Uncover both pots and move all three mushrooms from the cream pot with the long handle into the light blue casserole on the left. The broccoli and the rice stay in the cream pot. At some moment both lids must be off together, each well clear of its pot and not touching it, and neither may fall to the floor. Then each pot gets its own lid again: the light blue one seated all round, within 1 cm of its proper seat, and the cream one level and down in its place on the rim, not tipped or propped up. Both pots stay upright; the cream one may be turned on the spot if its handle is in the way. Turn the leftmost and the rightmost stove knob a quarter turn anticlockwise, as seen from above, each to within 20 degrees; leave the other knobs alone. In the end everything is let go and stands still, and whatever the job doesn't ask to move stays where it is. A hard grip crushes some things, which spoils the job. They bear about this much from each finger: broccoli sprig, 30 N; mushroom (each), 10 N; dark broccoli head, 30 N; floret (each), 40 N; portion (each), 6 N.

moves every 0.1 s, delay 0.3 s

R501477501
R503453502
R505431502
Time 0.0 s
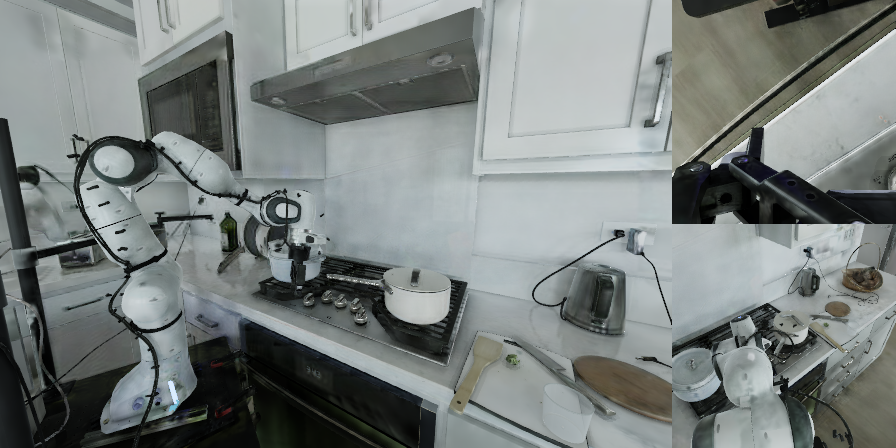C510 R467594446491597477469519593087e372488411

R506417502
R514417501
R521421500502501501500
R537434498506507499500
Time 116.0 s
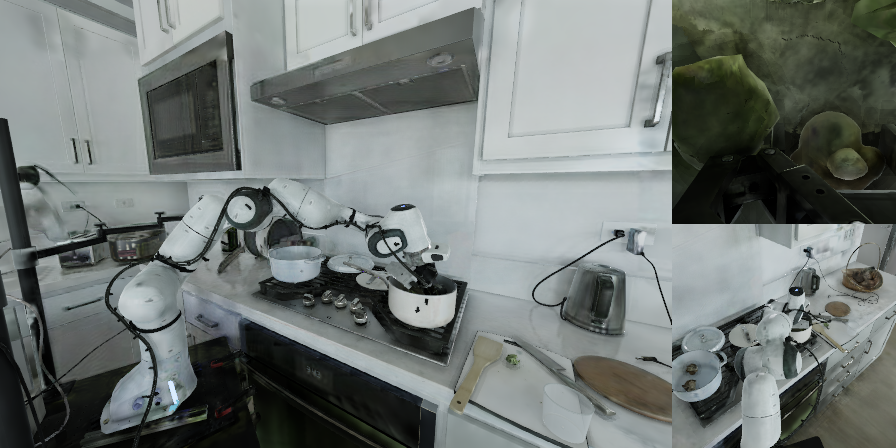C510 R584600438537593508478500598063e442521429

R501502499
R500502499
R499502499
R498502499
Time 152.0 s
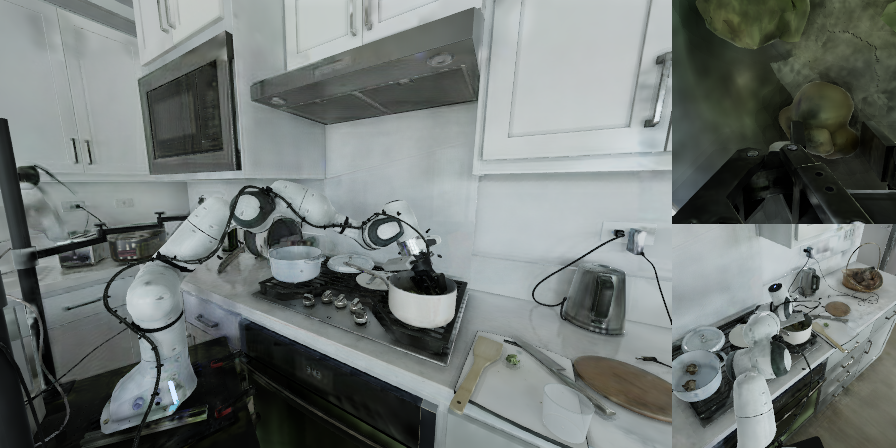C510 R583596435536590476467536587041e440522437

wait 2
R500500500500500500493
R500500500500500500493
R500500500500500500495
hold
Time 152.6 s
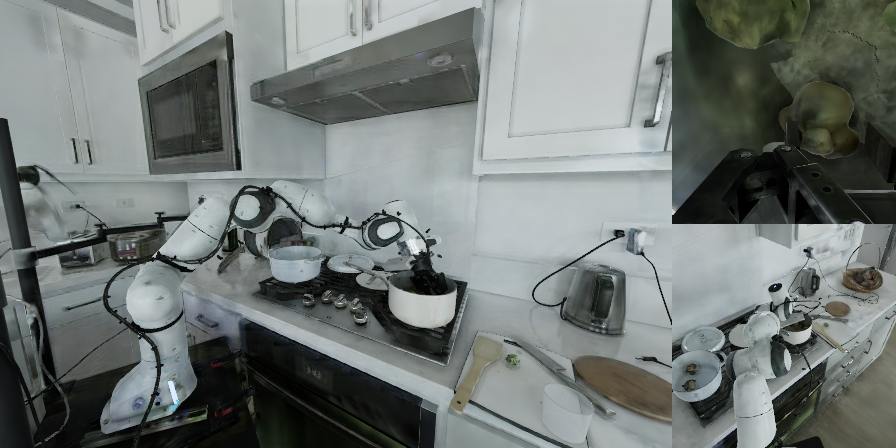C510 R583596435536590476467536587045e440522437

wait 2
R500500500500500500506
R500500500500500500506
R500500500500500500505
hold
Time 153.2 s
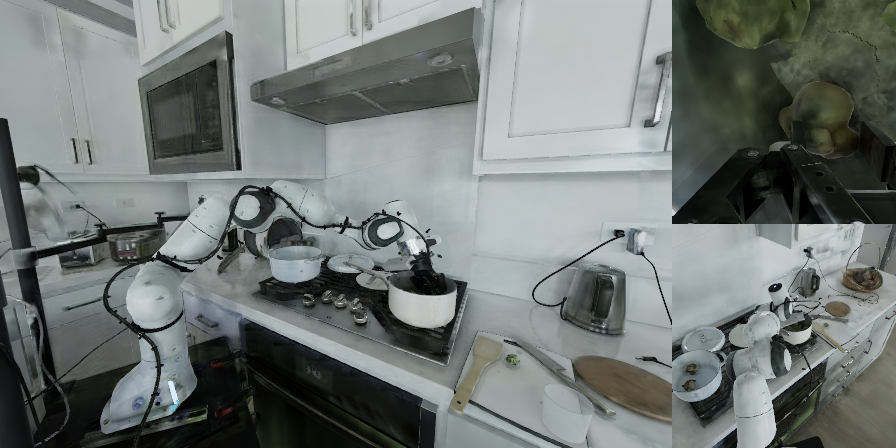C510 R583596435536590476467536587041e440522437

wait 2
R500500500500500500493
R500500500500500500493
R500500500500500500495
hold
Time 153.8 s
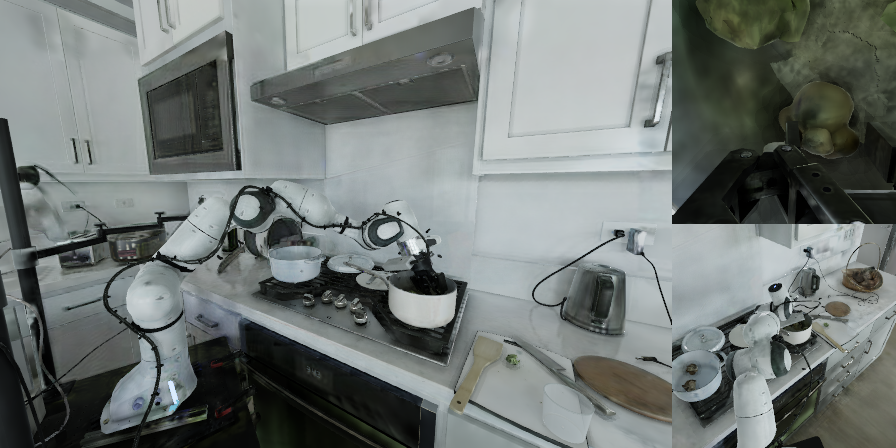C510 R583596435536590476467536587045e440522437

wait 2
R500500500500500500506
R500500500500500500506
R500500500500500500505
hold
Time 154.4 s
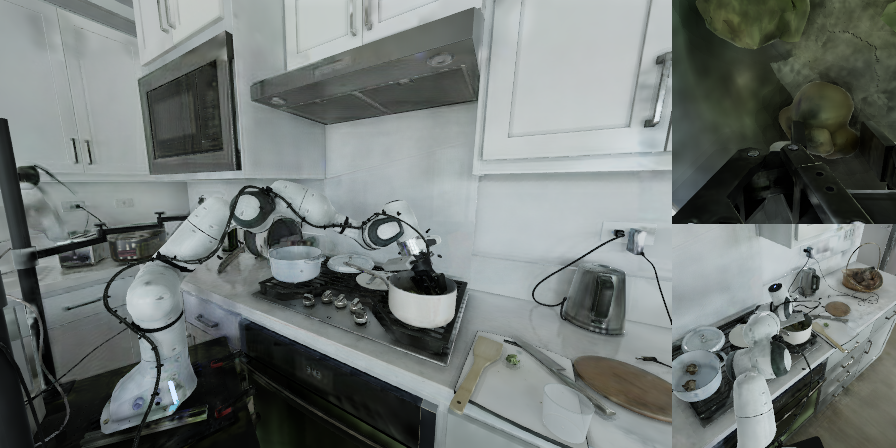C510 R583596435536590476467536587040e440522437

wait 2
R500500500500500500493
R500500500500500500493
R500500500500500500495
hold
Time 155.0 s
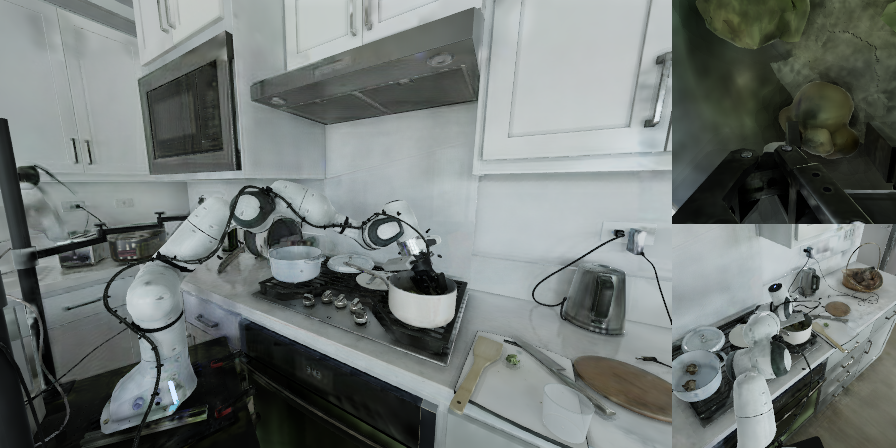C510 R583596435536590476467536587044e440522437

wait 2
R500500500500500500506
R500500500500500500506
R500500500500500500505
hold
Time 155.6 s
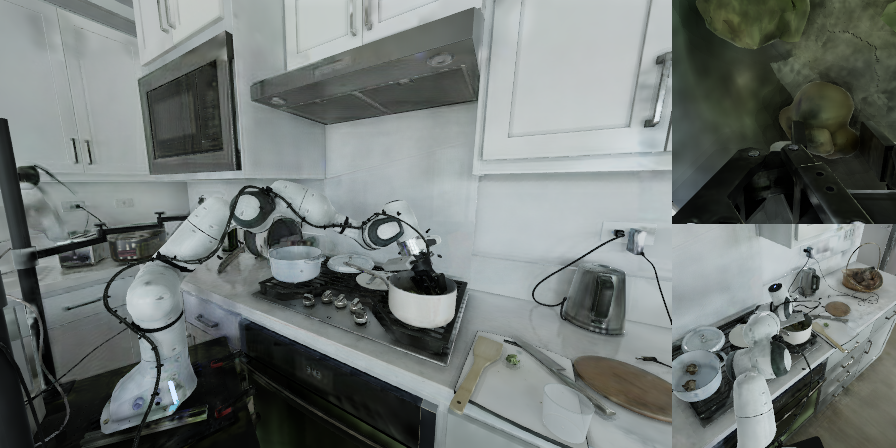C510 R583596435536590476467536587040e440522437

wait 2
R500500500500500500493
R500500500500500500493
R500500500500500500495
hold
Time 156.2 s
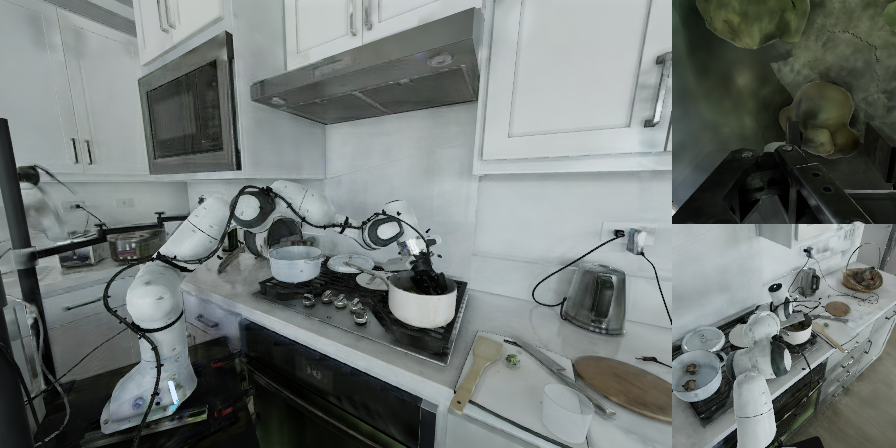C510 R583596435536590476467536587045e440522437

hold
hold
R500500500500500500506
R500500500500500500506
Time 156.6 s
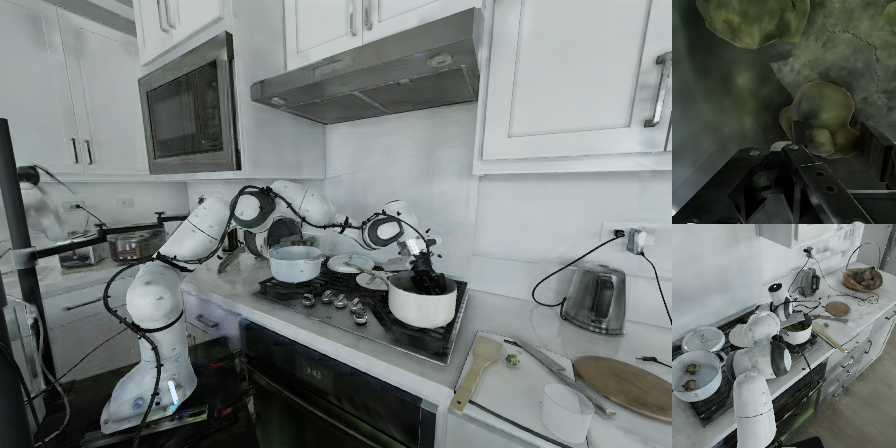C510 R583596435536590476467536587039e440522437

hold
hold
hold
hold
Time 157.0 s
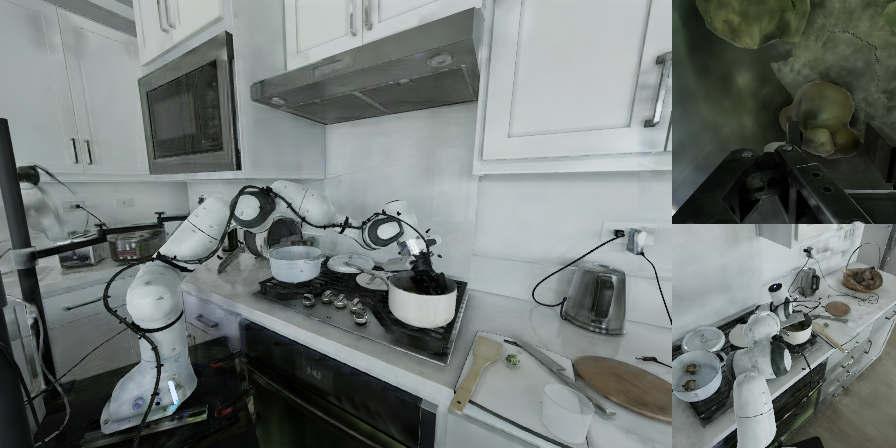C510 R583596435536590476467536587045e440522437

R500500500500500500493
R500500500500500500493
R500500500500500500495
hold
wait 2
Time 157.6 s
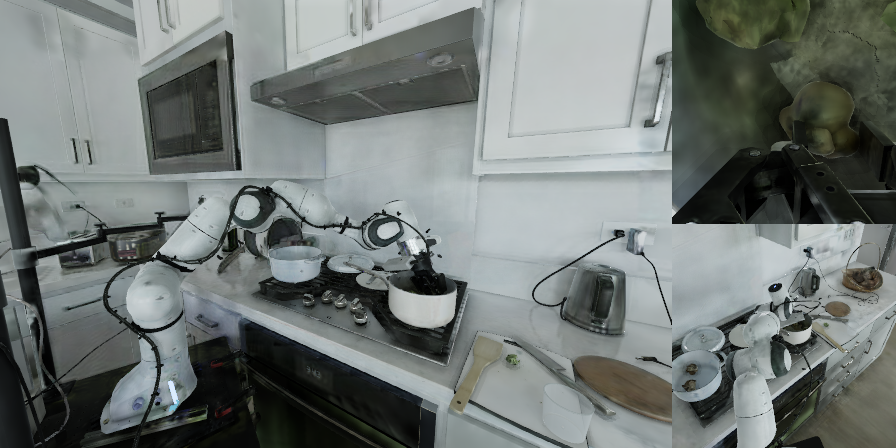C510 R583596435536590476467536587038e440522437

R500500500500500500506
R500500500500500500506
R500500500500500500505
hold
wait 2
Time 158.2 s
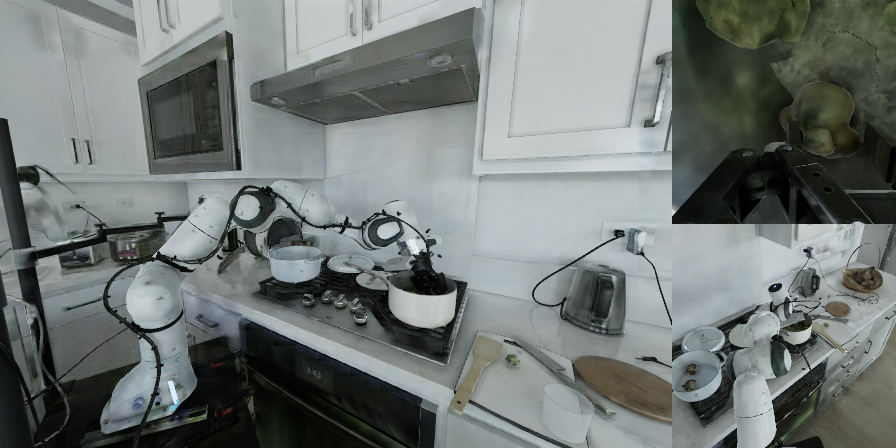C510 R583596435536590476467536587045e440522437

R500500500500500500493
R500500500500500500493
R500500500500500500495
hold
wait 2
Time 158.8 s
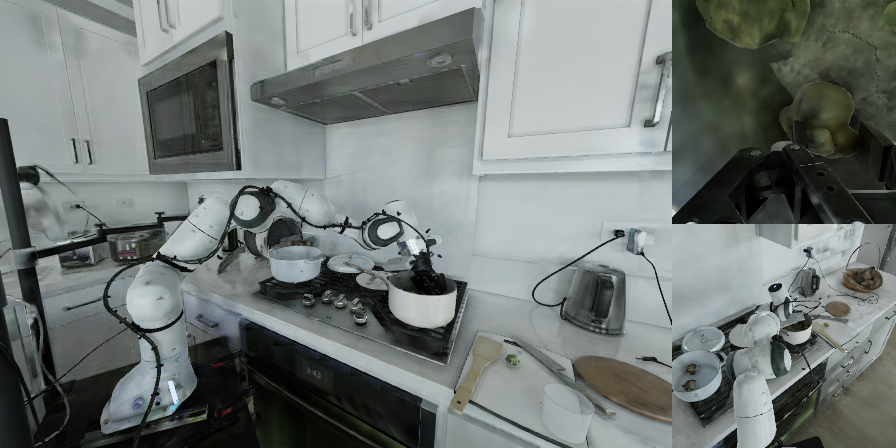C510 R583596435536590476467536587037e440522437

R500500500500500500506
R500500500500500500506
R500500500500500500505
hold
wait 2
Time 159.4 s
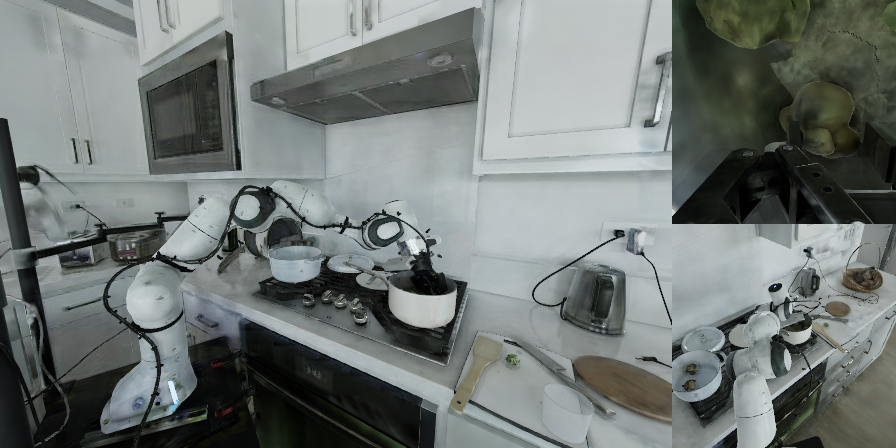C510 R583596435536590476467536587044e440522437

R500500500500500500493
R500500500500500500493
R500500500500500500495
hold
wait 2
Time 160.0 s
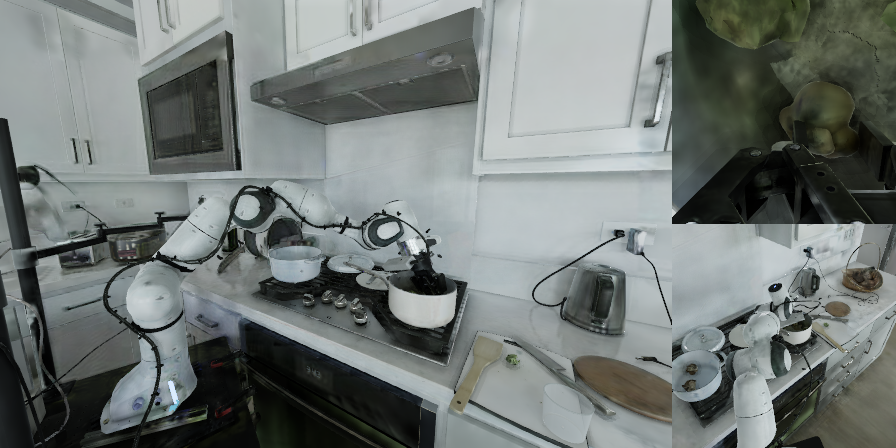C510 R583596435536590476467536587037e440522437

R500500500500500500506
R500500500500500500506
R500500500500500500505
hold
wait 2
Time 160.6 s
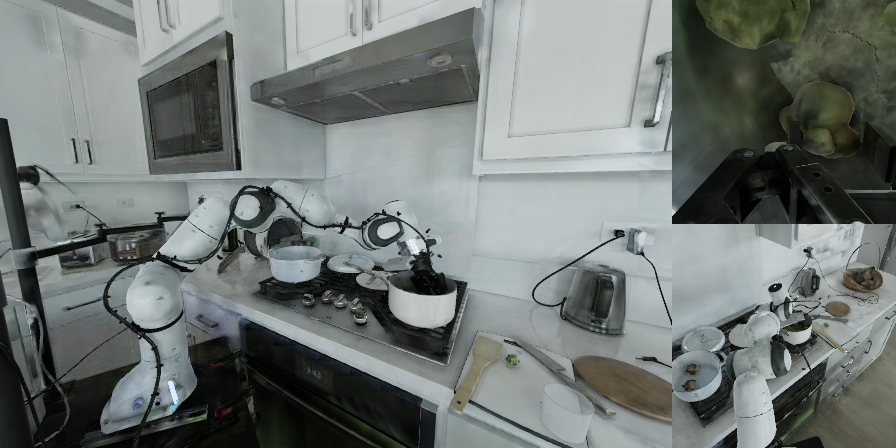C510 R583596435536590476467536587044e440522437

R500500500500500500493
R500500500500500500493
R500500500500500500495
hold
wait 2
